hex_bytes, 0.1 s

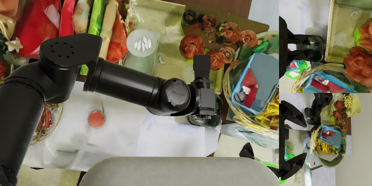R 356 757 -5, 18 75 63, 96 1 -28, 92. L 213 872 117, 24 97 3, 97 -24 -4, 11. Camera 955, 0 98 20, 100 0 0

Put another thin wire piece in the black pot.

8008008008008008000007FE802734800800800D54
